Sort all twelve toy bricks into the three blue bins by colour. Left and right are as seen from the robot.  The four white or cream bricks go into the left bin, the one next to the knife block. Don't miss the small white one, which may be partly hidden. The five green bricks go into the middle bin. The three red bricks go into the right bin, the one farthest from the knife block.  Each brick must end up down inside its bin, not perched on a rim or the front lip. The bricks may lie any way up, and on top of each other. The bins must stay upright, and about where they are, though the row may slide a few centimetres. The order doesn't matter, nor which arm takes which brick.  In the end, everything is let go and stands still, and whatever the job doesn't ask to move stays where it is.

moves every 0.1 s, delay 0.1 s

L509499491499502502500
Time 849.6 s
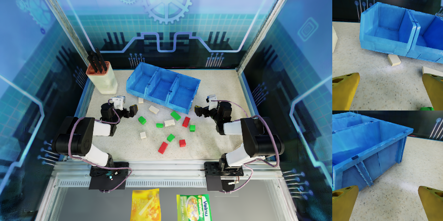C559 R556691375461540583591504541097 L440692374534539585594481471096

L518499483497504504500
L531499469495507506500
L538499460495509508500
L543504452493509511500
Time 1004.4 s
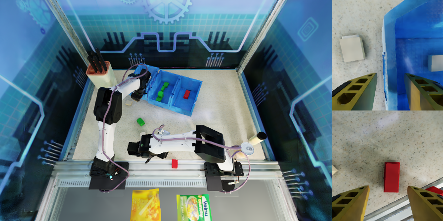C559 R492699308519592535589499455062 L449703398473592530536481591041

L493503502
L492497502
L492491501
L489482502
L486472504
L483460505502505503500
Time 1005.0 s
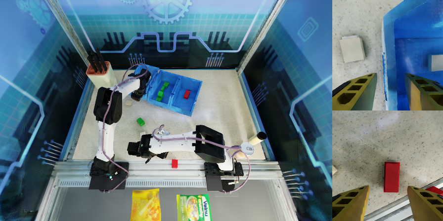C559 R492699308519592535589499455062 L449702398473592530537482591041

L480454504502512504500
L478449499503522506500
L478443497504530507500
L476451488505535507511
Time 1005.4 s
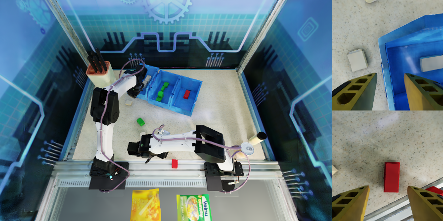C559 R492699308519592535589499455062 L444694399473591532550484585041

L477465483505538507511
L479483478505540507517
L483490480507541506512
L487495483509542505518
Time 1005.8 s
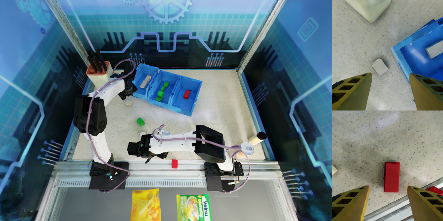C559 R492699308519592535589499455062 L436688389479590539577491563060

L490495487511543504512
L492499492512543504507
L495502496512543504500
L501505507513543504500
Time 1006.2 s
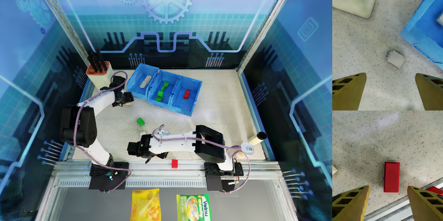C559 R492699308519592535589499455062 L430694379492590544596495529075

L506506516513544504500
L509501521513537503500
L509502520511530502500
L508504514508520501500
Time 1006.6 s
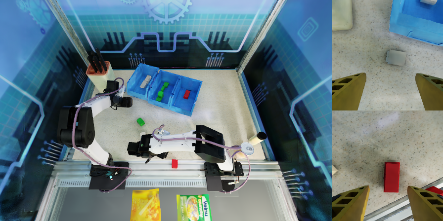C559 R492699308519592535589499455062 L430698381506587549599499488076

L505503510506512499500
L503499507506506498500
L501497506505503498500
L501497504504502497500
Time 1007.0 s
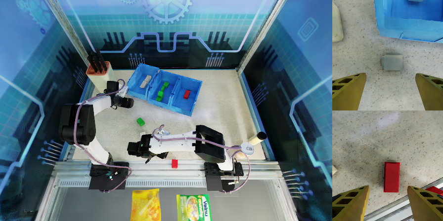C559 R492699308519592535589499455062 L431700383510586550598501479076

L500497504504501497500
L500497504504501497500
L500497503503500498500
L501497503
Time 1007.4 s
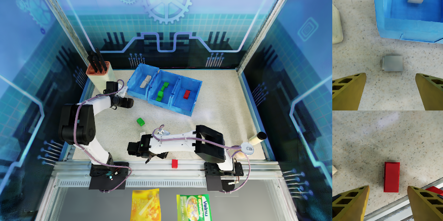C559 R492699308519592535589499455062 L431700383511585552598500478076

L501497502
L501498501
L500498500
hold
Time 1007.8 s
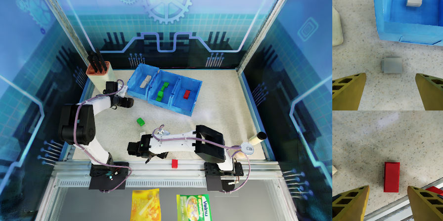C559 R492699308519592535589499455062 L431699384512584553597500478076

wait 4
R503506500500500500495 L502506501
R506512501500501500495 L503512502
R508522503501502500500 L505523506
R511532505 L506534511
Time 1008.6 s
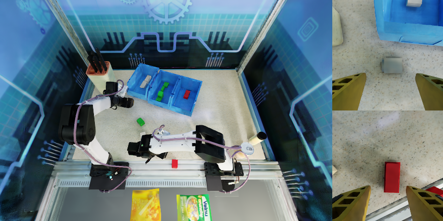C559 R493701307519592535589499455058 L431700384512583554597500478076

R508530506501503500500 L505534511
R505525507501503501500 L504527509
R502519506 L504514508
R504518505 L504508507
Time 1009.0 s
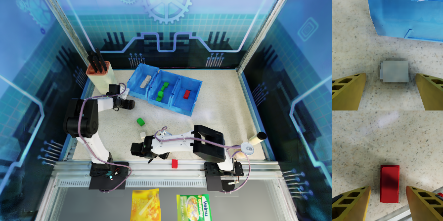C559 R494706308518592535589501454058 L431708386512584552597499478076

R506516503 L504508504
R507515503500501497500 L504508502
R508514503500501496500 L504509501
R508514503500501496500 L504509500
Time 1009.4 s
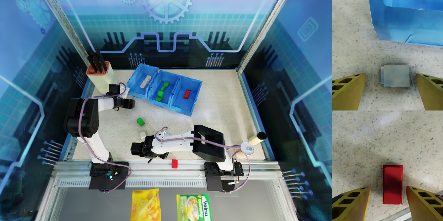C559 R493706309516592535588502453058 L431708388512583554598500478076

R508514502500501496500 L504509500
R508513502500501496500 L503507500
R506511501500500496500 L501503500
R504508501
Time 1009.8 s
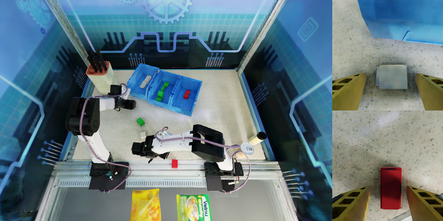C559 R495709309519592535588500453058 L433711387513584553597499478076

R502504500
hold
hold
hold
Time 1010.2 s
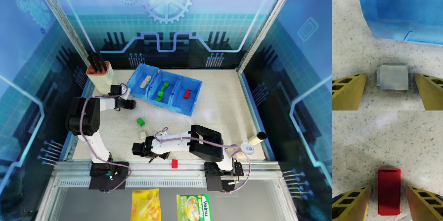C559 R495710309519592535588499453058 L432710387512584553598499478076

hold
R501500501500500500470 L500500500500500500461
R500499501500500500470 L500500500500500500461
R500499500500500500485 L500500500500500500480
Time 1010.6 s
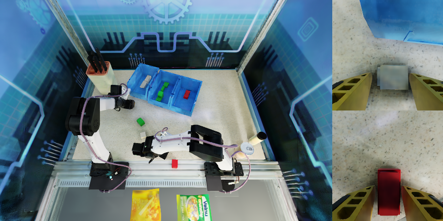C559 R495710309519592535588499453031 L432710388512584553598500478042

R500499500 L500500500500500500495
L500500500500500500495
L500500500500500500495
R500499501500500500470 L500500500500500500460
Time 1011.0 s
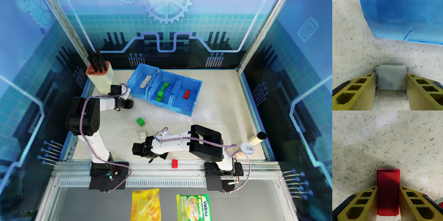C559 R495710309519592535588499453031 L432710388512584553598500478042

R500499501500500500470
R500499500500500500470
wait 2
R500491501 L500492501
R501482502 L501483501
R504468509501499500490 L502467502499500500490
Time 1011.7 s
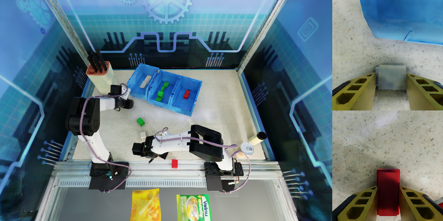C559 R495710309520592535588499452031 L432710387512584553598500478042

R506454516 L504451504497501501490
R506450520 L505443506498501501490
R505450521501497502490 L505445506498501501490
R505461515501495501490 L503462498496501501490
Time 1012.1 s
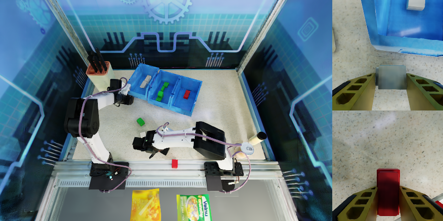C559 R497701315521591535587499450031 L434698391512584552597500477042

R505471510501495500490 L501476493494500501490
R503478504500495500490 L500484491495500501490
R500480502500496502490 L499485494
R498480501501497502490 L499485497
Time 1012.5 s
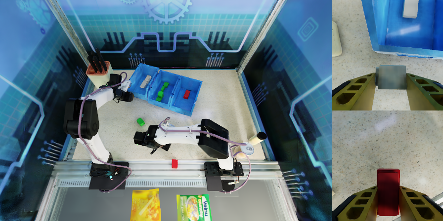C559 R499699317522591535588497453031 L435696390512587547597499477042

R498480501501498503490 L499484499
R498480501501498503490 L499483501
R497481501501498503490 L500482502
R497483501501498503490 L500483502
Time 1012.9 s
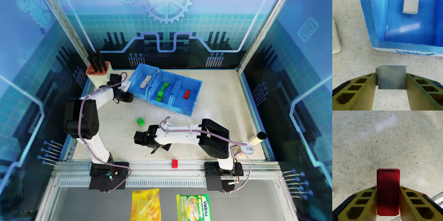C559 R499697318521591536589497454031 L435696389512588546597499477042

R497489500 L500487501
R500496500 L500493500
hold
hold
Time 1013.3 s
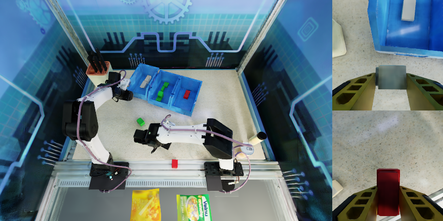C559 R499694318519591537589499455031 L435692390512587548597500477042

hold
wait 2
R502491506 L504495505498501501490
R505481512 L508488508495502501490
R512474529501498500490 L515481515491503502490
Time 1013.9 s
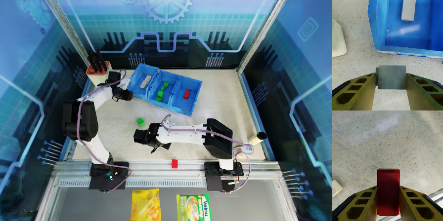C559 R499693318520591537589499455031 L435690391512587548597500476042

R519470544501497500490 L519487514485504504490
R526472557502496499490 L523500513479504505490
R527476564502494498490 L525510510475504506490
R526482566502492498490 L521531508473504506490
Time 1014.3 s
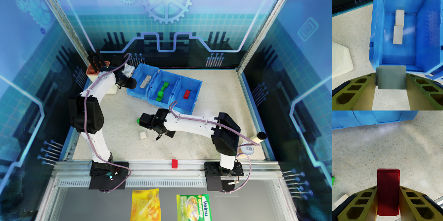C559 R507684336520591537589499454031 L444675404512589544596502471042

R524485568502491499490 L516550505472503507490
R520487570503490501490 L509567499474502506490
R516488573504490503490 L506573498477501506490
R514497574504490503490 L503568496483501504490
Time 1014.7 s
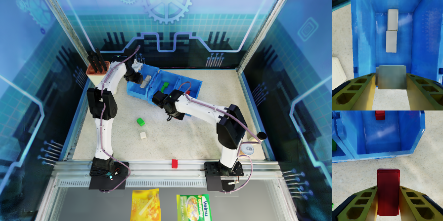C559 R519679357522590538590496457031 L450686411509596528594500467042

R513508575503490502490 L503559501489500503490
R510531570502490501490 L502550501492500502490
R507550566501490502490 L502545504494500502490
R499560552501490503490 L502540506496500501490
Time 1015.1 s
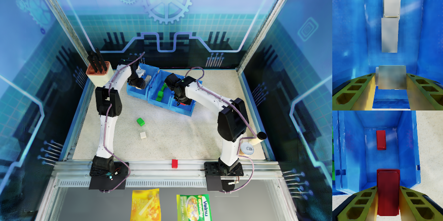C559 R528680375522589541592496460031 L451697411508598521594500467042

R494564542501492504490 L502535506
R490562527501493505490 L502530504
R488557520501495505490 L502527503
R488547514502497506490 L501525501
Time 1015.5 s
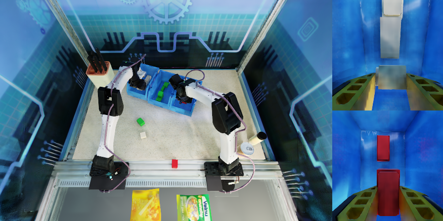C559 R530694385521589541594494465031 L451701413508598520594500467042

R488539513502498506490 L501525500
R490533511502498506490 L501525500497500501490
R491530509501499505490 L500525499496500501490
R493528507500499505490 L500525498496500501490
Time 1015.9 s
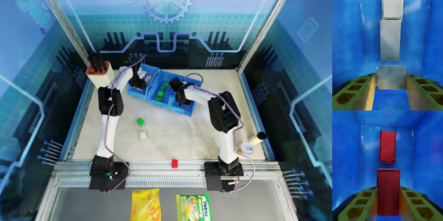C559 R529701387519588543594496467031 L452701413508597522594500467042

R493526505499499504490 L500525498496500501490
R494525504499499504490 L500521497496500501490
R494525503499499504490 L500514497
R494524503499500504490 L500506498
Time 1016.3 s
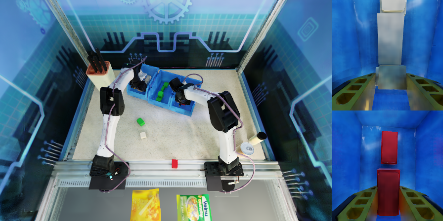C559 R529701388518588544594497467031 L452707413507598518594500467042

R494524502498500504490
R494523503498500504490
R495520502499500503490
R496511502
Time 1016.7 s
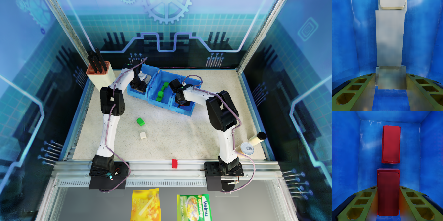C559 R528706388517589542595497468031 L452707413507598518594500467042

R496502504502500503490
R497498504
R499498502
hold
